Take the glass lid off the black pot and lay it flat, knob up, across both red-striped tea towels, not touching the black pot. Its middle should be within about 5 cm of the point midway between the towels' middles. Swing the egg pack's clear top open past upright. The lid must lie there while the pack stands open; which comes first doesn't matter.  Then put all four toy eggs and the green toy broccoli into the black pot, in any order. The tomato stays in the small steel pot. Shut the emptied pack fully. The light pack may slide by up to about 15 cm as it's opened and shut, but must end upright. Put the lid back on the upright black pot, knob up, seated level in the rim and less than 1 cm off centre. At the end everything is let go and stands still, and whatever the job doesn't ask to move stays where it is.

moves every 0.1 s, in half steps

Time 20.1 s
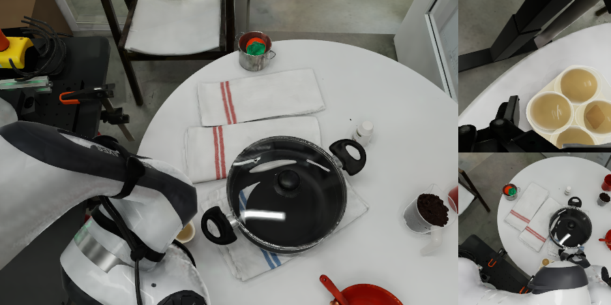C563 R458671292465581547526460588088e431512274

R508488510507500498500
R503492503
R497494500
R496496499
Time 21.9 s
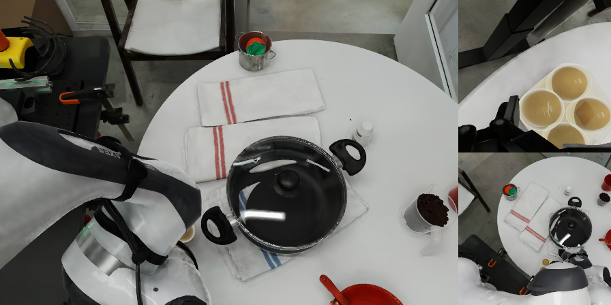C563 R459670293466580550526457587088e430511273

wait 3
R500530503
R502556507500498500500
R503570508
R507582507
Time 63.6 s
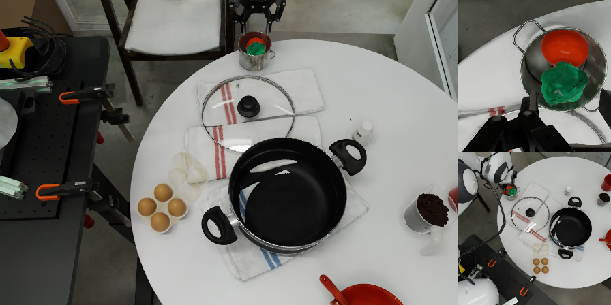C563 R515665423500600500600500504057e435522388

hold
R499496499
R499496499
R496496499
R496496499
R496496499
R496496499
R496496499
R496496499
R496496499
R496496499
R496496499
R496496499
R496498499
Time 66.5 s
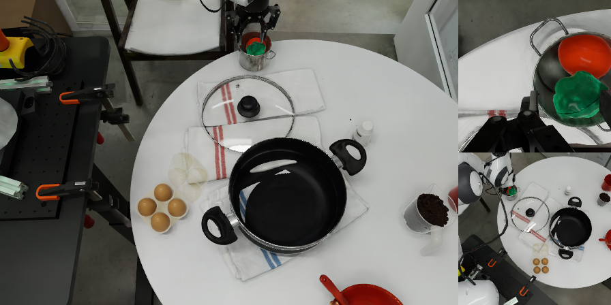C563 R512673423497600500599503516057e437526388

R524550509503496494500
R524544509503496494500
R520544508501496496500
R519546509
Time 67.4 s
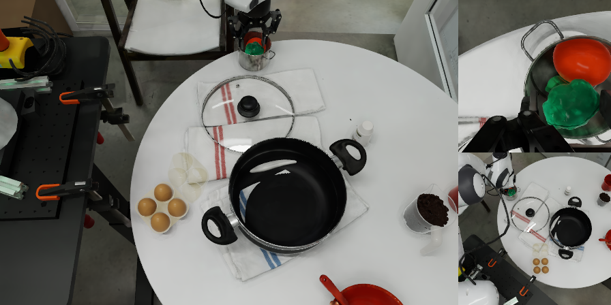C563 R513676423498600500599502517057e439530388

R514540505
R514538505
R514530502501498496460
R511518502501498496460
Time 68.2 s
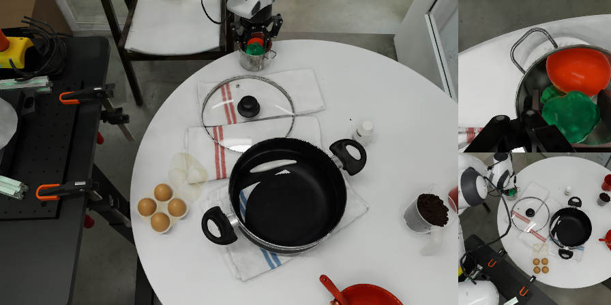C563 R515681424500600500598500518053e440535388

R500504497
R498504496
R498504496
R498502496
R498502496
R498502496
R494494495
R493486493
R491474492
R491464492
R491448492
R490434491
R488418489
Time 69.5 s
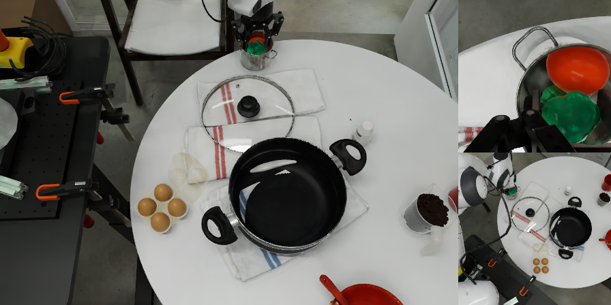C563 R516680425500600501598500518053e440534388

R485408487
R482376481
R478350477
R476360449496490507490
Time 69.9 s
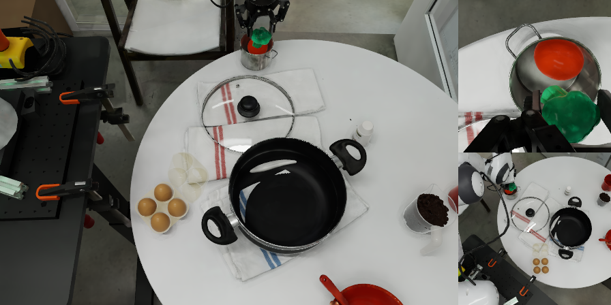C563 R519669426502600502598497518053e438526387

R478378423496484510490
R478404399498478511490
R481432385498480511490
R479448381498482511490
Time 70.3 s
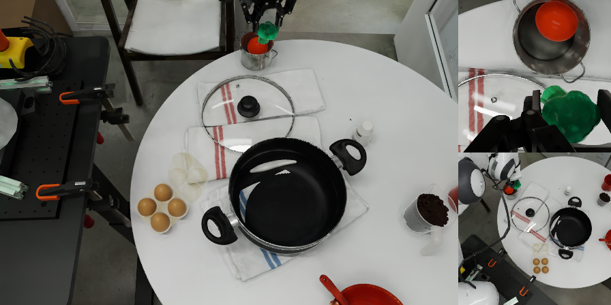C563 R521656417501600502596498528053e438515381

R478458385499484513490
R477464392501486511490
R475466396501488511490
R477468398502488510490
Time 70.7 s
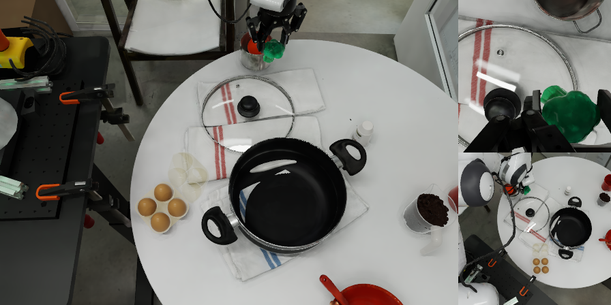C563 R524655400498600502594501535053e441511375

R473468429502492507490
R474468430502492507490
R477470427502492507490
R481472415502490507490
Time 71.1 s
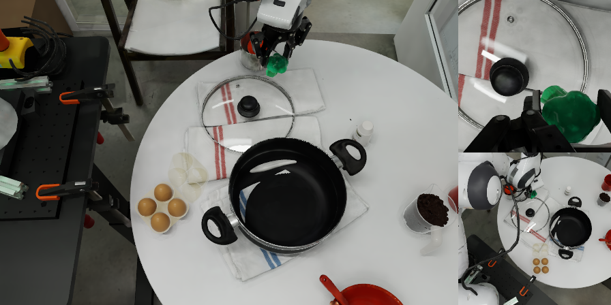C563 R525654387496600502592503540053e444509369

R479472434503494506490
R480472427503494506490
R481470426503492506490
R482472416503490506490
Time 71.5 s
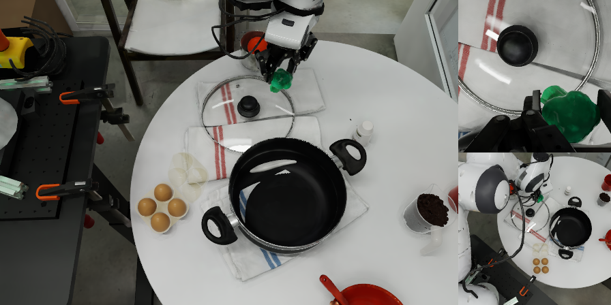C563 R527654375494600502590504543053e446508364

R480472436502494504490
R481472431502494504490
R481472429502492504490
R482472419503490506490
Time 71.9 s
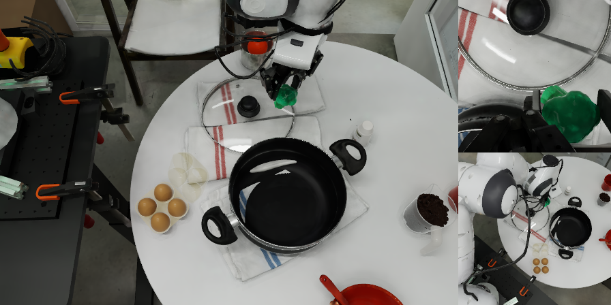C563 R529654364494600502588505547053e448507359

R479472437503494506490
R480472433503494506490
R481472429502492507490
R481472420502490507490
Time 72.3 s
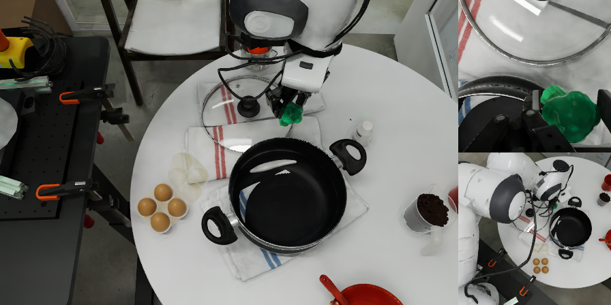C563 R530654354493600502587505550053e450507354

R479472440502494507490
R480472436503494508490
R481472431503492508490
R485472421503490508490
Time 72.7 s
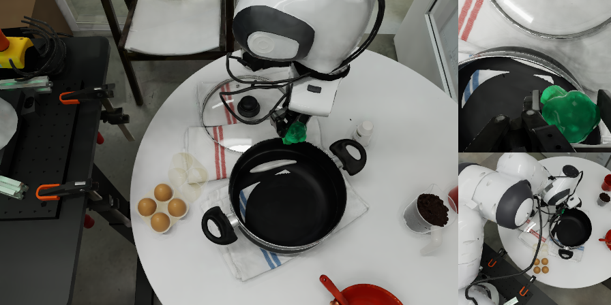C563 R531654341493600502584505554053e452507349

R485472443503494508490
R489474438503494508490
R491474435503492508490
R494476424503490508490
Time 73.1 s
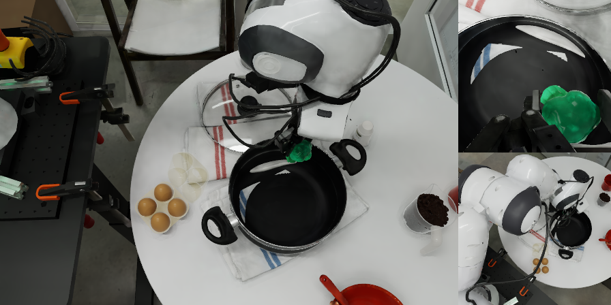C563 R532653330491600502582506557053e453507343

R490480442503494508490
R493484437503494508490
R494488432502492507490
R498490422500490508490
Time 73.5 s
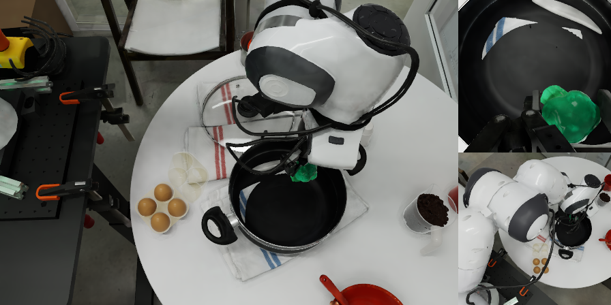C563 R534652319490599503579506560053e455508338

R496490442500494508490
R496508442502494507490
R497526443502494507490
R497538441502492507490
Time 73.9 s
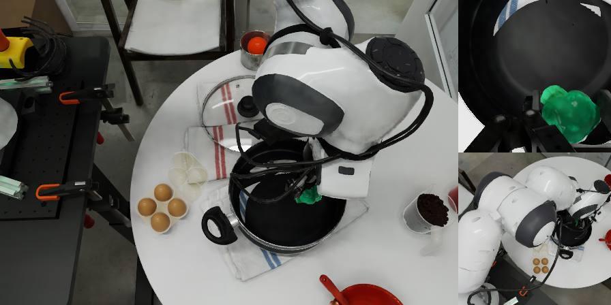C563 R535654309489599503577507563053e457511333

R497560456502494507490
R496576472502496507490
R497586489500498506490
R500586497
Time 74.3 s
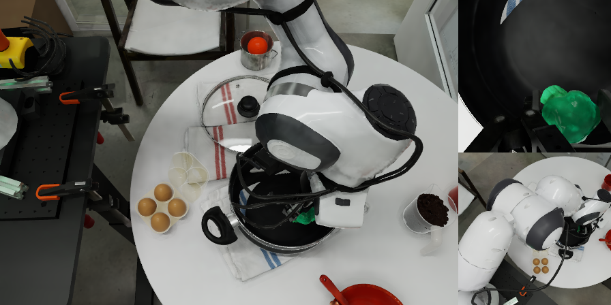C563 R534666304486599503576508565053e461520329

R504578501
R506564503
R507548501
R506534500
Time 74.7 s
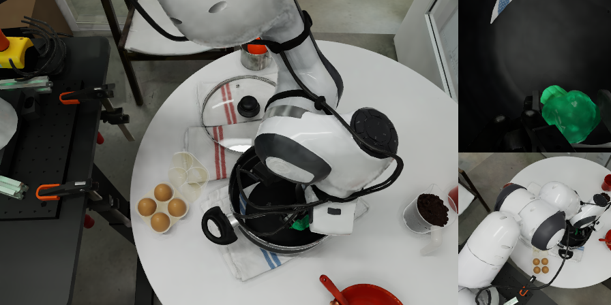C563 R534678304486599502575509566053e464529329

R506522500
R506514500
R504510501
R503508503
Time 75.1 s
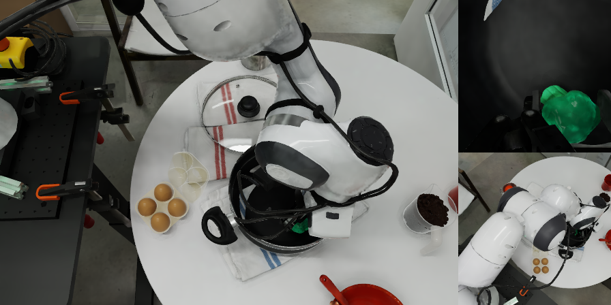C563 R534682304486599502575509566053e465533328

R503510503
R501504501
R501502501
R501500501
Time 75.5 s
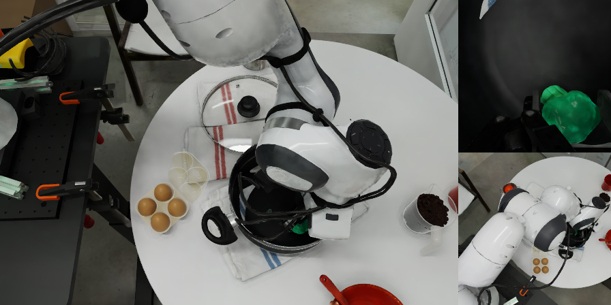C563 R534684304486599502575509566053e465535328

R499500501500504500514
R497500503500504500511
R497498503501504501511
R497496503501504501505
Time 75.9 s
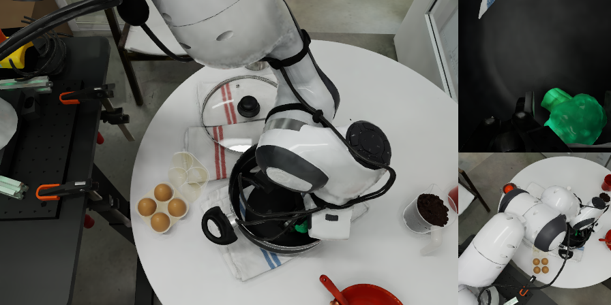C563 R534685304486599502575509566064e465535328

R499492501
R499490501
R497490503
R497492503
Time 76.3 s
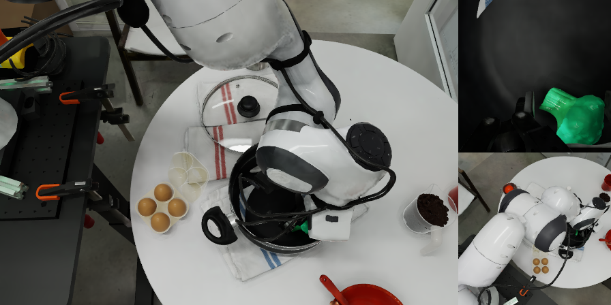C563 R535685304486599503575509565064e465536328

R496492504
R494492503
R494492503
R494492503
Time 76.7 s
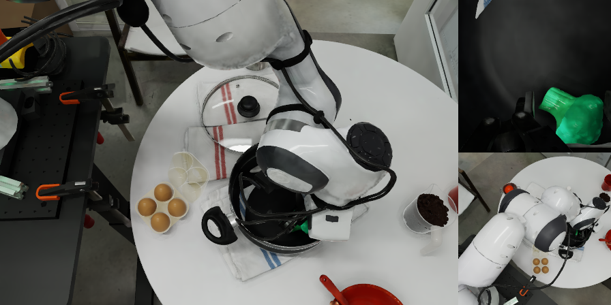C563 R535684304486599503576509565064e465536328

R494494503
R494496500
R494498500
R494498500
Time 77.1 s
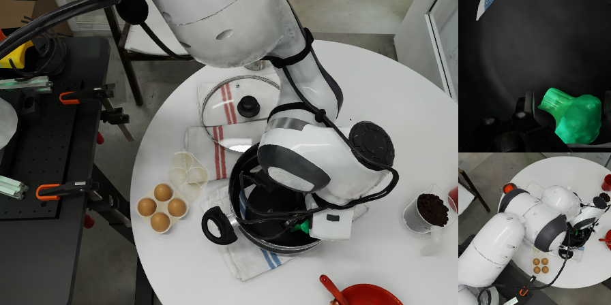C563 R535684304486599503576509565064e465535328

R494500500
hold
hold
hold
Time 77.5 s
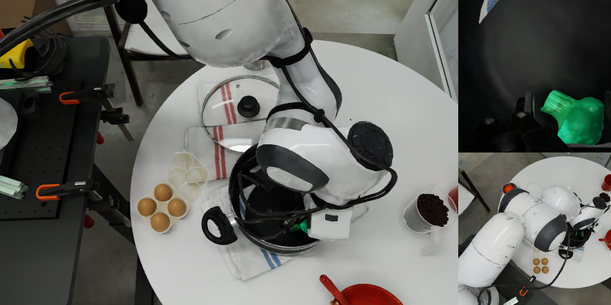C563 R534684304485599504576509565064e465534328

hold
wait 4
R501454496
R501408496
R499364499
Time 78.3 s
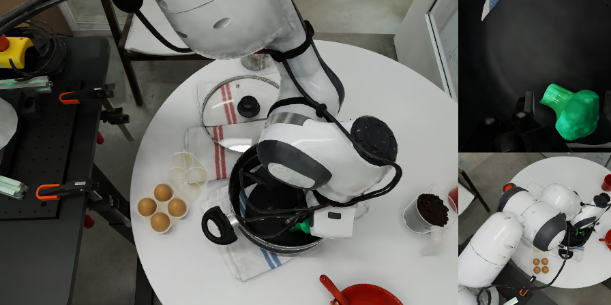C563 R535678304486599503576509564064e464530328

R490338502501498501500
R449348508505486507490
R411368508508474512490
R384418508509464517493
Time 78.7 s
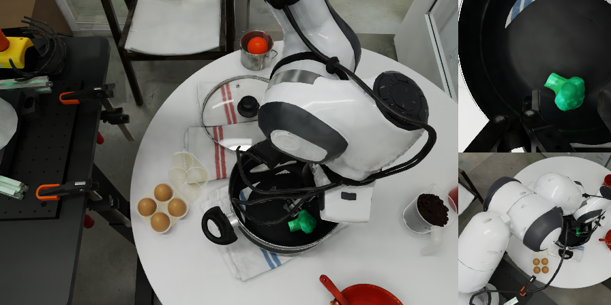C563 R531657305484599505573508568054e458513329

R376456506511460518500
R386484504509460517500
R393496505511460515500
R400498506513458515500
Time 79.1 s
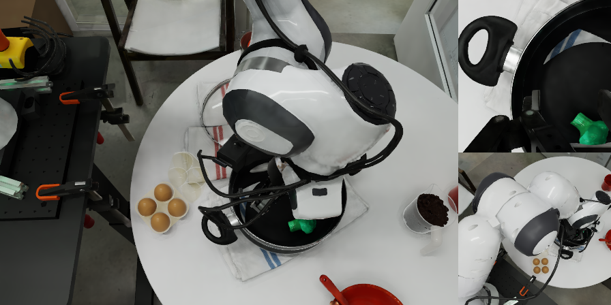C563 R514654306475597506559511580054e453504329

R410496507512460514500
R411494505515460513500
R408492506515460513500
R415490504513462512500
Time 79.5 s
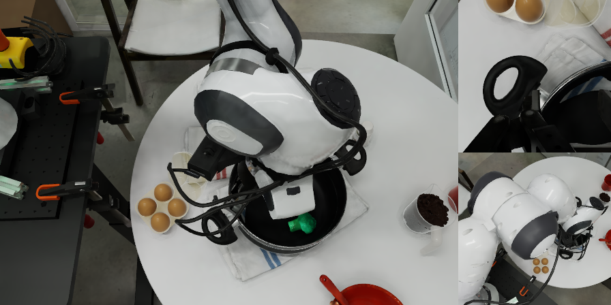C563 R500655307466594506544510589054e451501328

R412490504513462512500
R412490504515462513500
R417492505515462511500
R418498504515464511500
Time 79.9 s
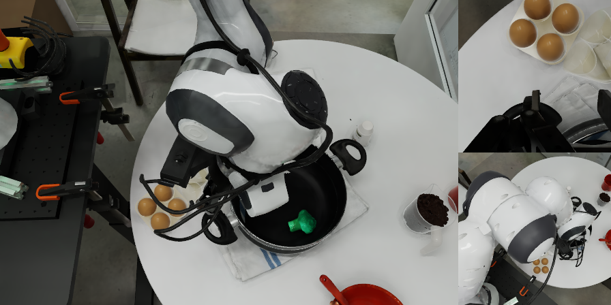C563 R485655309458591505528508596054e448498328

R418504504515464511500
R417510502513464509500
R445508501510472507500
R452522499509476502500
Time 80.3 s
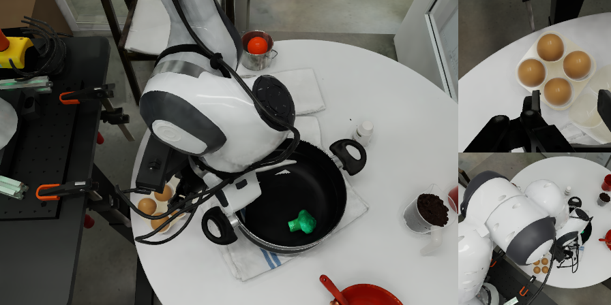C563 R471657310451587504514504599054e447497327

R455534499508478500500
R450544498508480500500
R460542496506482500500
R473550494504486498500
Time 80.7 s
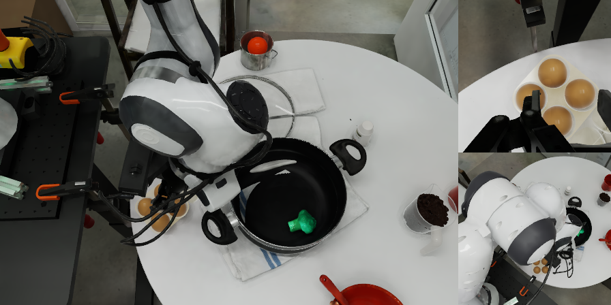C563 R463660311449586503508502600054e448497327

R484552494504488496500
R493554493504490496500
R495552493504492496500
R501546493504492496500
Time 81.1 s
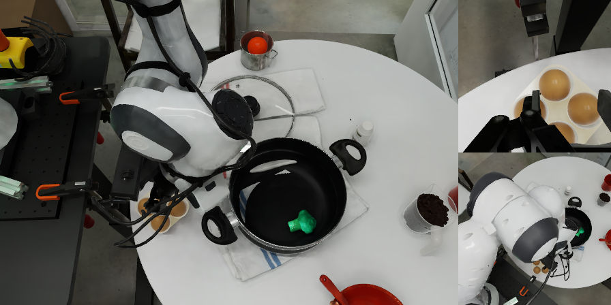C563 R457665311448585502506501600054e450500327

R504542493504494496500
R507536493504494496500
R508534494503494494500
R508534494503494494500
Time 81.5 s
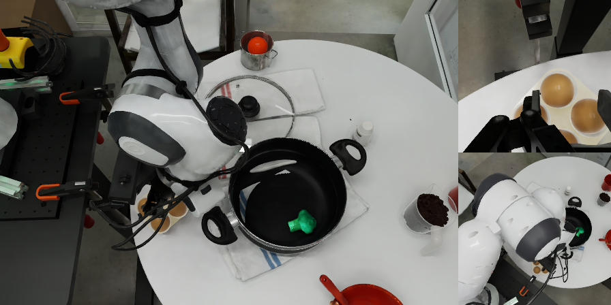C563 R456668311448585502505501600054e452503326

R507534495504494496500
R510530495504494496500
R514526497504494496500
R517522496504494496500
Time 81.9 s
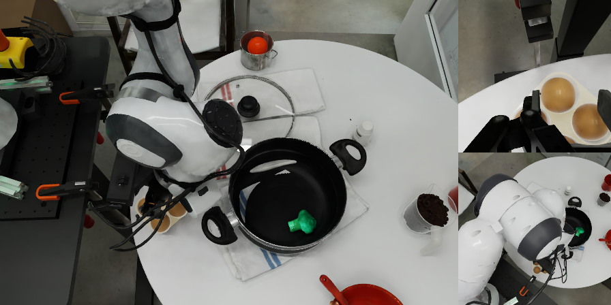C563 R454670311448585502505501600054e453504326

R520520496504494496500
R521518495503494494500
R521518495503494494500
R517516494503496497500
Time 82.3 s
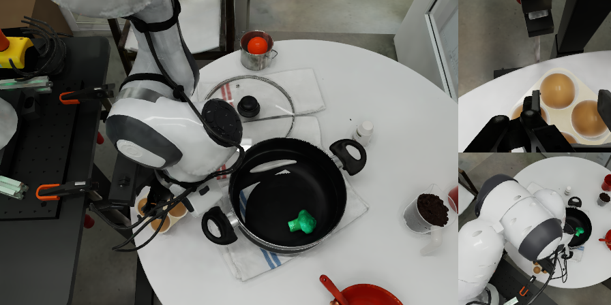C563 R455671311449586501503500600054e453504326

R513514495
R510510495
R506506497
hold
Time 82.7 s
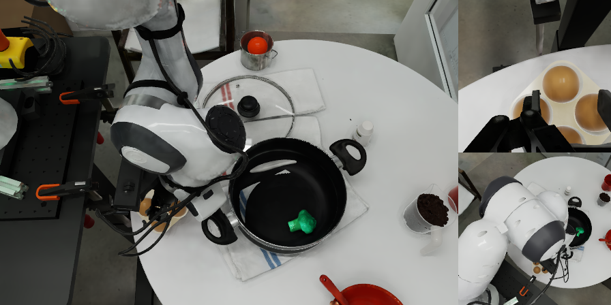C563 R457673310449586502503500600054e454506324

hold
R497496503
R499496501
R499496501
R497496500
R497496500
R497496500
R497496500
R497496500
R497496500
R497496500
R497496500
R497496500
R499496501
R499496501
R500496500
R500496500
R500496500
hold
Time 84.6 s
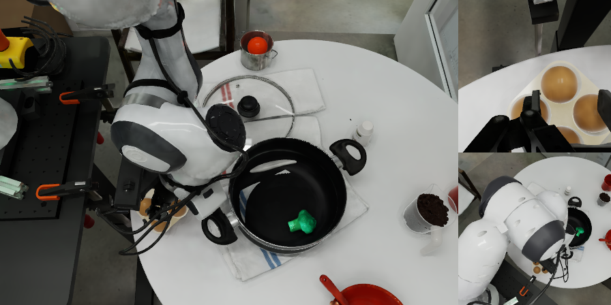C563 R457673311449586502502499600054e454506325

hold
R489516498
R480530498
R476540497
